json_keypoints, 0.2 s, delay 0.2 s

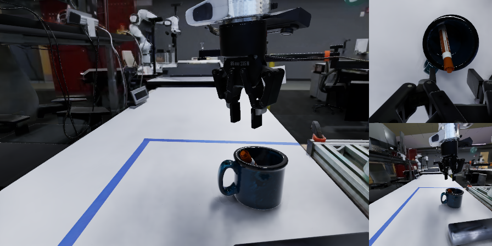R 304 8 172, -9 -5 -99, -66 75 2, 47. Camera 367 433 293, 12 -95 -29, -99 -11 -2
{"arm": {"points": [315.4, 14.7, 291.6, 326.5, -16.8, 171.6, 282.4, 33.8, 173.0]}}

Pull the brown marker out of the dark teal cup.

{"arm": {"points": [311.4, 22.0, 267.0, 326.3, -9.8, 147.4, 279.6, 38.7, 147.7]}}
